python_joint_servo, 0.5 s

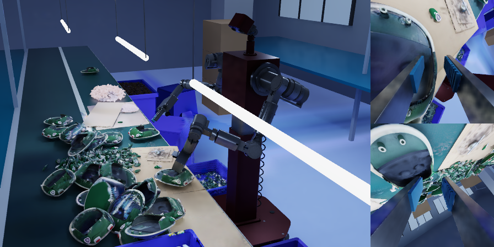R joints 90 -57 77 117 36 -50 31, 397 -365 115, 73 39 -56, -12 88 45, 32. L joints -116 -83 114 -90 -53 91 10, 429 168 61, 0 -63 -77, -69 -56 46, 32. Camera 947 1679 858, -32 -88 -34, -94 34 0
right.servo_j([1.569, -0.994, 1.338, 2.044, 0.622, -0.870, 0.538])
right.gripper.move(0.032)
left.servo_j([-2.030, -1.441, 1.997, -1.578, -0.920, 1.589, 0.182])
left.gripper.move(0.032)

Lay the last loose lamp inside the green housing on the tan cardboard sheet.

right.servo_j([1.570, -0.992, 1.337, 2.037, 0.634, -0.866, 0.533])
left.servo_j([-2.250, -1.563, 2.183, -1.389, -0.812, 1.607, 0.245])
left.gripper.move(0.043)
